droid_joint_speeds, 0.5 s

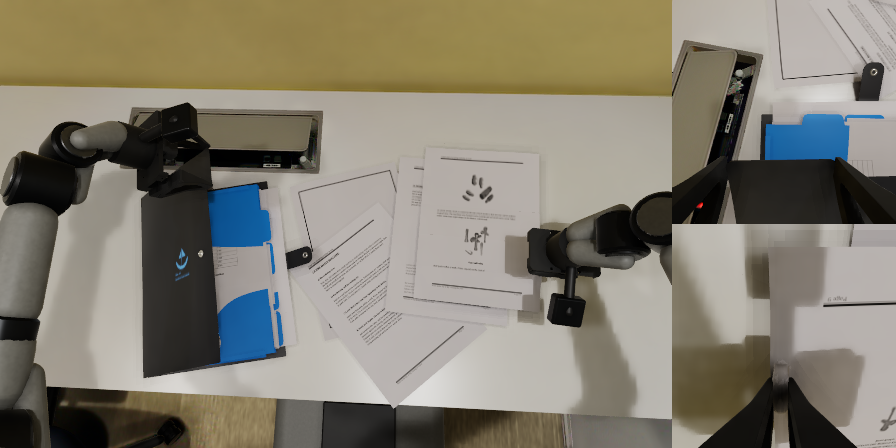R joints -36 48 -37 -78 -73 -69 -44, 432 -295 45, -1 1 -100, 9 100 1, 8. L joints -27 45 -10 -86 0 12 -84, 542 261 172, 12 -62 -77, -98 -19 0, 65. Camera 259 10 801, 29 6 -95, 5 -100 -5

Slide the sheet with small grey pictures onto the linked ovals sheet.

[0.00, 0.06, -0.24, -0.30, 0.29, 0.28, -0.28, 1.00, 0.00, 0.00, 0.00, 0.00, 0.00, 0.00, 0.00, 0.39]
